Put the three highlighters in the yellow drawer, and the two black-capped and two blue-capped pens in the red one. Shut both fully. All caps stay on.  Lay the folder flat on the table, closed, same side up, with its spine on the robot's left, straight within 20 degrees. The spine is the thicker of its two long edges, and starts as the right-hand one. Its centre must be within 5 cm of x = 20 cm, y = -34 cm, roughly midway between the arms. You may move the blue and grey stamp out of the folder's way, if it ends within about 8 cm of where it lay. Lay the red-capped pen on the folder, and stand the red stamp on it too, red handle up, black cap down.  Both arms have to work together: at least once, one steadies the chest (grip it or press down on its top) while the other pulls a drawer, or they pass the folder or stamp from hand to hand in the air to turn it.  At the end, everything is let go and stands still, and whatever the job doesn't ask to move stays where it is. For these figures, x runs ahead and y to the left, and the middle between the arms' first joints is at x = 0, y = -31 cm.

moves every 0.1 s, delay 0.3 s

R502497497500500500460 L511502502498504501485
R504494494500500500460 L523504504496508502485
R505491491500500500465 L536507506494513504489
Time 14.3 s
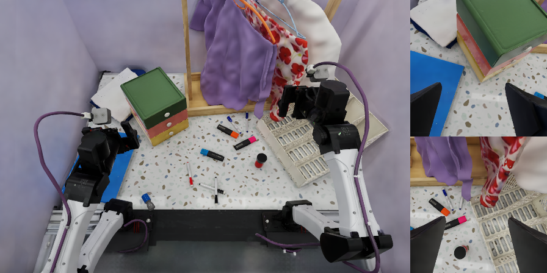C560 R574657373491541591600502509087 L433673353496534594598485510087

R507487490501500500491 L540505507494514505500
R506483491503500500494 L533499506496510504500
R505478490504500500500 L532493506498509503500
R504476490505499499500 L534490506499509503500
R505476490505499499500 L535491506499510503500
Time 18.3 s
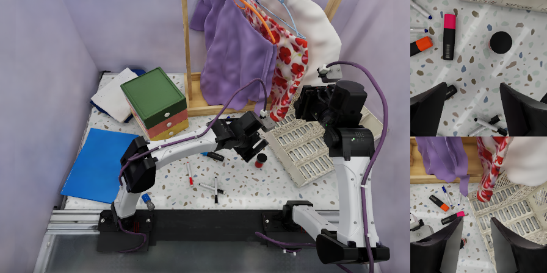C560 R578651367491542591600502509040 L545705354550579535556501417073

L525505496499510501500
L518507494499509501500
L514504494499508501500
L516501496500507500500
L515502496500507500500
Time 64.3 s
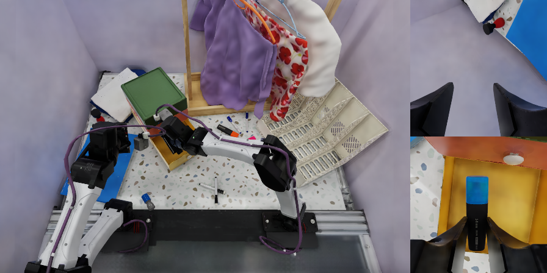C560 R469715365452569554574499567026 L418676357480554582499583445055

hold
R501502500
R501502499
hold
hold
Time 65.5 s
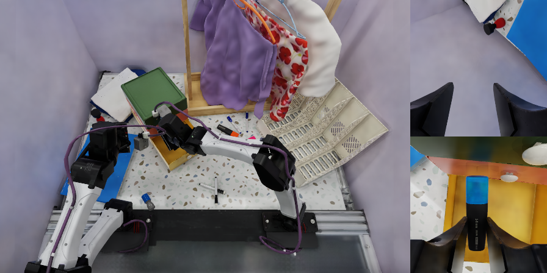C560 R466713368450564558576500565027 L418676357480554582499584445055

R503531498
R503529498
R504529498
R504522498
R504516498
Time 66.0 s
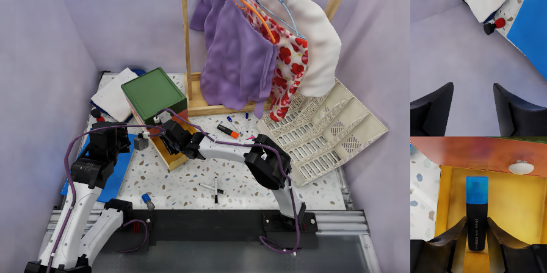C560 R466723368450565558576500565027 L418676357480554582499584445055

R504510498499499499514
R505508497499499499512
R506509497499499498511
R506510496
R506509496
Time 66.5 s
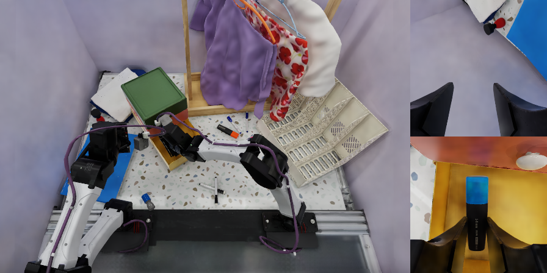C560 R466727369450564558576500565032 L418676357480554582499584445055

R504506498
R504491497
R504478495
R506461493
R506443491
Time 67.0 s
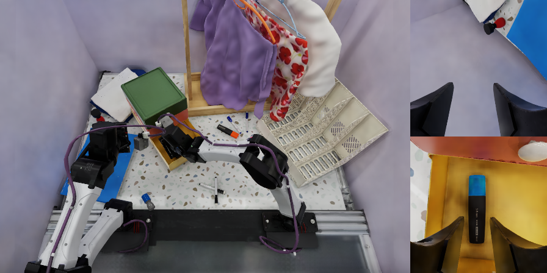C560 R467729368451565558576500565038 L418676357479554582499584445055

R506425492501499503500
R505413495502499505500
R518428502501497503500
R530449507499495500500
R541469511497493497500
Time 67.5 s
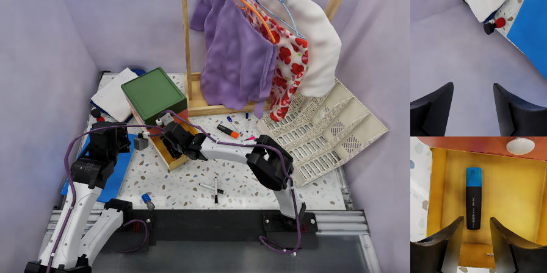C560 R470721366453568556576498565038 L418676357479553582499584445055

R546483515497492496500
R546492511496490496500
R543496508496488496500
R529494503497489498500
R527495504498489499518
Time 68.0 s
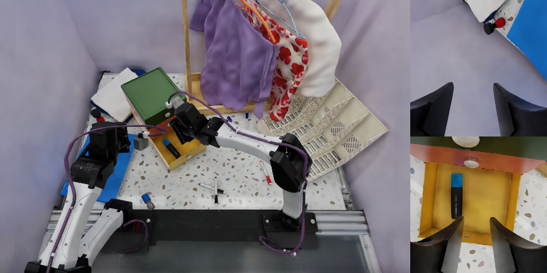C560 R482707373451568555575500567038 L418676357479553582499584445055

R528498504498489499518
R534500507498489499513
R527496506499491500500
R527497507500491500500
R526499505500490500500
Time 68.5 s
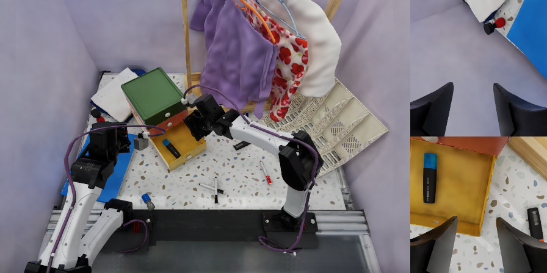C560 R496711378451573548569500572055 L418676357479553582499584445055

R530503507500489500500
R523499506500490501500
R523501508501490501500
R521504507501489501500
R525512507500489501500
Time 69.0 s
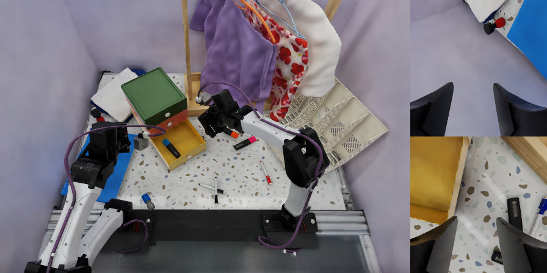C560 R509717384451576543566500575055 L418676357479553582499584445055

R519510506500490501500
R517516508499491501500
R512523507499489501500
R511529506498489500500
R508525503497491500500
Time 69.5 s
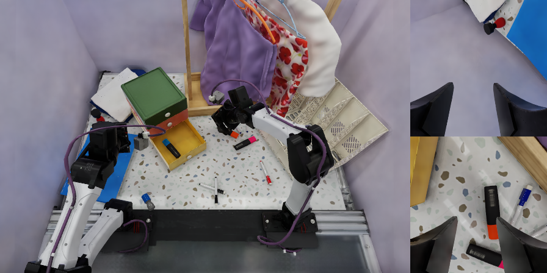C560 R522721389450577540562500578055 L418676357479553582499584445055

R502520503499493501500
R494515502500494502500
R490515501500494503500
R491516500499495503500
R492515499499496502500
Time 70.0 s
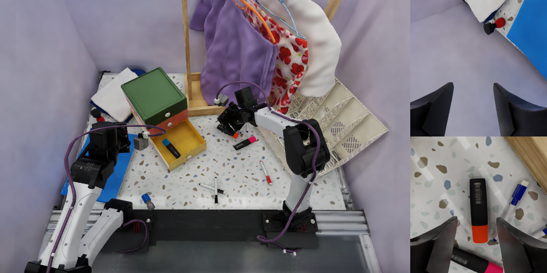C560 R527730392449579535557500582055 L418676357479553582499584445055

R493509498499496502500
R492506498499496502500
R492506498499496502500
R491508498499497502500
R491510498499497502500
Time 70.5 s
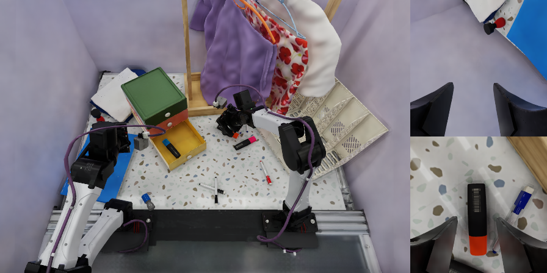C560 R526735393448578535556500583055 L418676357479553582499584445055

R491508497499497502500
R493506497499497502500
R494503496498497502500
R494502495498497502500
R494502495498497502500
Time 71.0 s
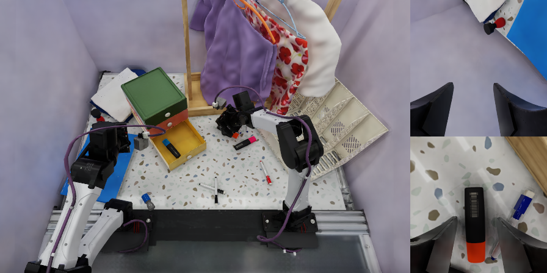C560 R525737394448578535556499583055 L418676357479553582499584445055

R494502494498497502500
R495502495498497502500
R496501496
R497501497
R498500498
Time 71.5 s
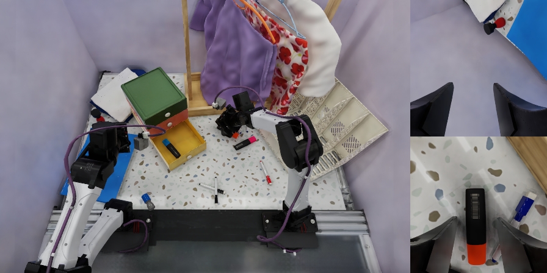C560 R525738394447578534555500583055 L418676357479553582499584445055

hold
hold
hold
R500500499500500499460
R500500499500500499460
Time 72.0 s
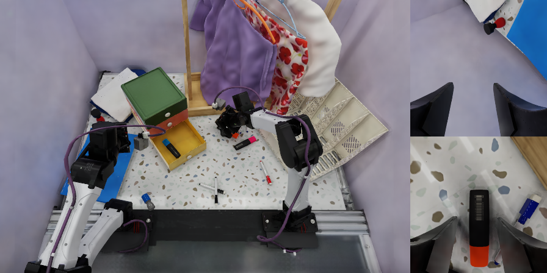C560 R524738393445577533554502584055 L418676357479553582499584445055

R501500500500501499460
R501500500500501499474
R501500500500501499474
R501500500500501499474
R504487497
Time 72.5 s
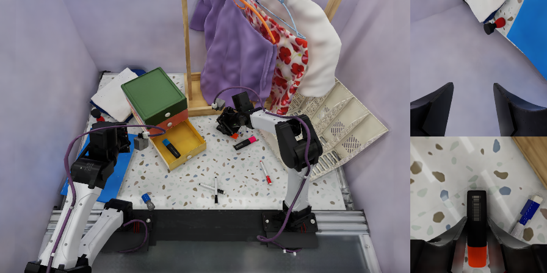C560 R524738393445577533553502585027 L418676357479553582499584445055

R507473495
R497454488502505502490
R486435485505509504490
R467423485511514507490
R456425483512517509490
R457443485509519509490
R464460490507519508490
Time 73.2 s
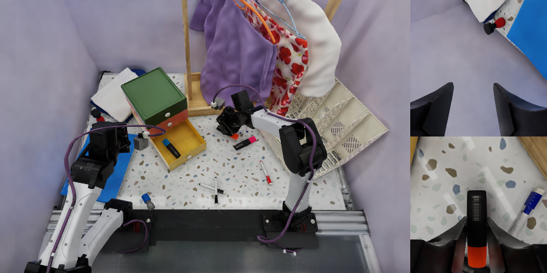C560 R522729389447577534555502583027 L418676357479553582499584445055

R470466497507520508490
R480468505508517508490
R475462507511517510490
R469457507513517512490
R461452505514518513490
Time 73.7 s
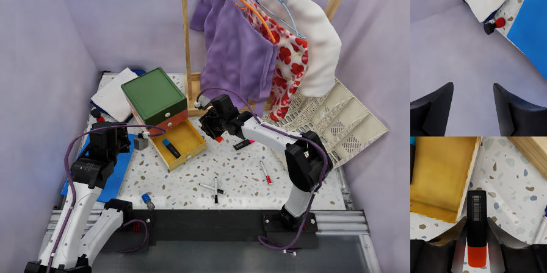C560 R505716379448573545565499576027 L418676357479553582499584445055

R466453507513515513490
R464457512514517514490
R467466515513519514490
R466473515513519513490
R473478513510515511490
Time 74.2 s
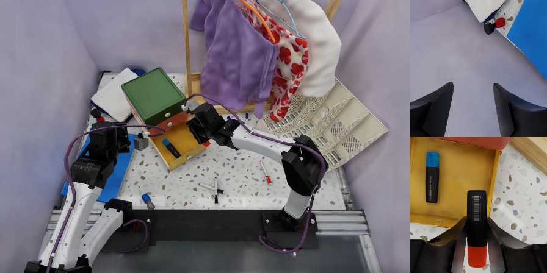C560 R493711373451567555573497569027 L418676357479553582499584445055

R480485517509513510490
R486487523508512510490
R486488525508511510490
R486489523508509509490
R487486521507508509490
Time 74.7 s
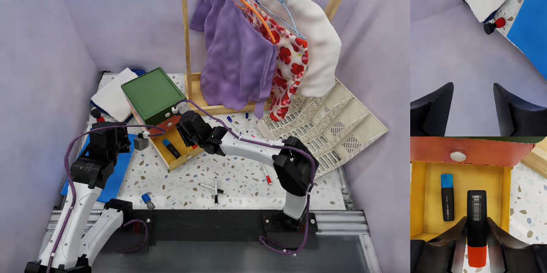C560 R483710372454560565580496559027 L418676357479553582499584445055

R488484520507506509490
R488483519507505509490
R489484518507505508490
R489486518506505508490
R491486517506505507490
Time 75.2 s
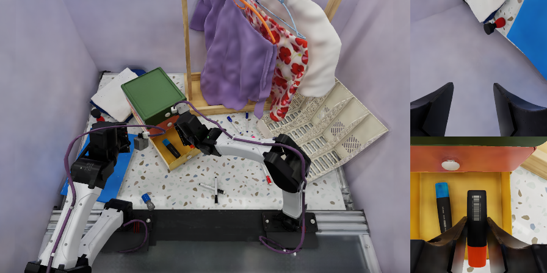C560 R481714376457559569583496555027 L418676357479553582499584445055

R492483516506504507490
R493480515506504507490
R493478515506504507490
R494479514506504507490
R494479514506504507490
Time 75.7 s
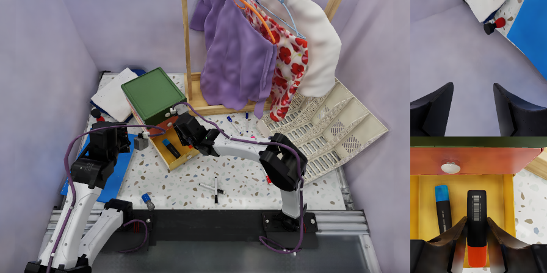C560 R480716377457558569584497555027 L418676357479553582499584445055

R495481513505504506490
R497486510503503505490
R499493505502502503490
R500499501
R502502500
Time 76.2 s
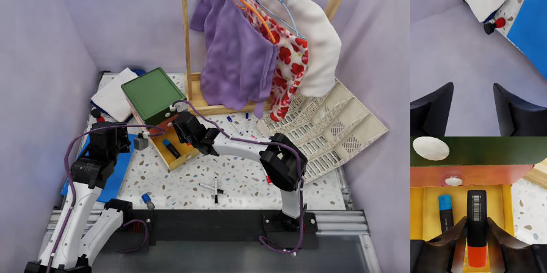C560 R478712379456553572585498553027 L418676357479553582499584445055

R502504499
R502504498
R502504499
R502504498
R502504499
R502504498
R502504499
R502504499
R502504499
R502504499
R502503499
R501502499
hold
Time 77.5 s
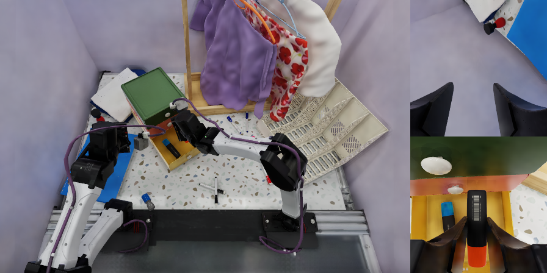C560 R477710380455550574586500552027 L418676357479553582499584445055

hold
R500507500
R500513500
R500519500
R498521501
R496521502
R494518503
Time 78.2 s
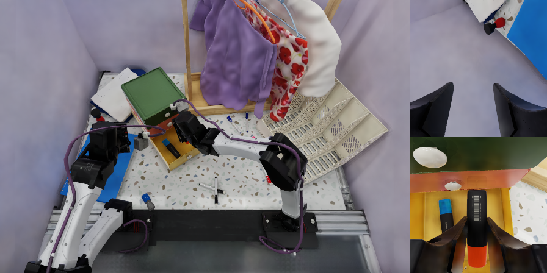C560 R478712380456552574586499552027 L418676357479553582499584445055

R493516504
R493515505502500503490
R493516506501500503490
R493517507
R492516508
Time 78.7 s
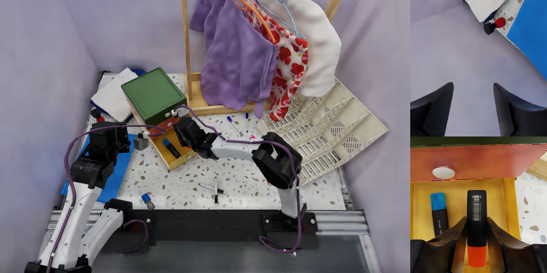C560 R479721380457553573586498552027 L418676357479553582499584445055

R491515507501499503490
R491508505502499503490
R492502503502499503490
R493497502502499503514
R493496502502499503512
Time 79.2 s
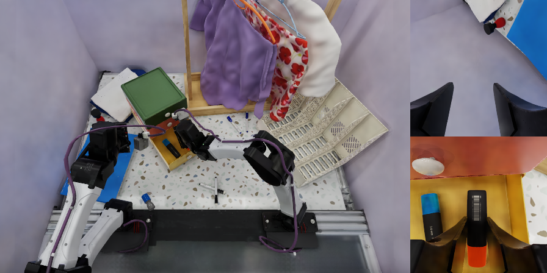C560 R478729381458554573586498551027 L418676357479553582499584445055

R494497501501499502511
R495497501
R496499500
R496499500
R500489495
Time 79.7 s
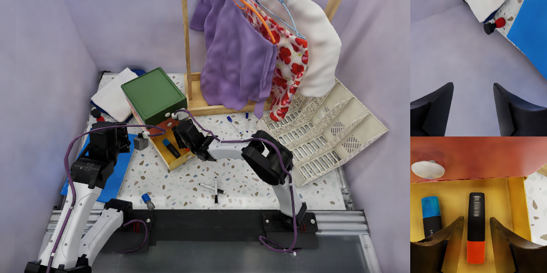C560 R477729382457552574586499551038 L418676357479553582499584445055

R504480489
R507463487
R511446486
R510430486
R508425487
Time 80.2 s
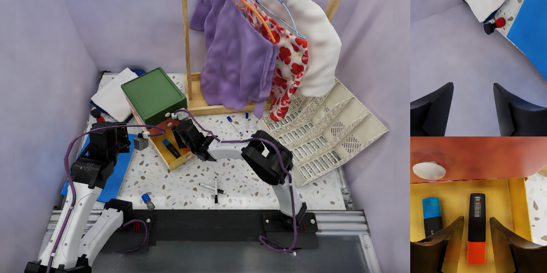C560 R478729382457552574586499551038 L418676357479553582499584445055

R510439489500509501500
R513456492498517501500
R520476493496524500500
R527489494496528499500
R535493497497531499518
